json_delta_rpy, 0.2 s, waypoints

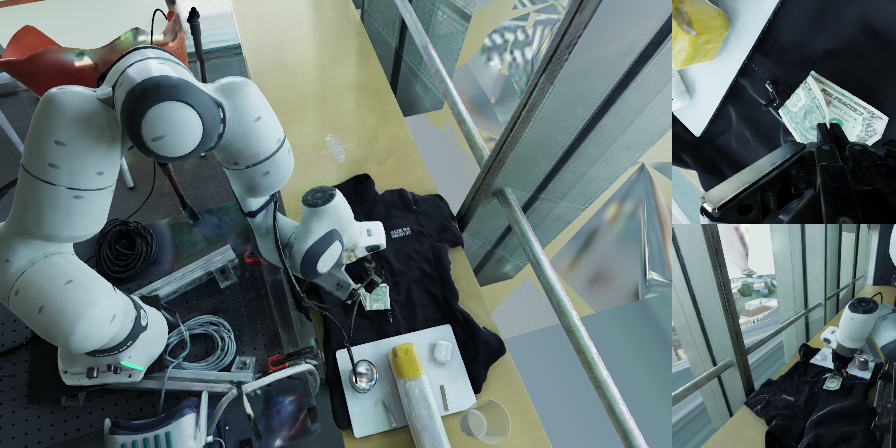R 528 8 97, 27 -29 -92, -54 74 -39, 1. Camera 361 -319 1133, 11 44 -89, 97 -25 0

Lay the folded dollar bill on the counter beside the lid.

{"arm": {"position": {"x": -21.1, "y": 35.7, "z": 78.5}, "rotation": {"roll": -0.3, "pitch": 1.4, "yaw": -0.5}, "grip": 0.00}}
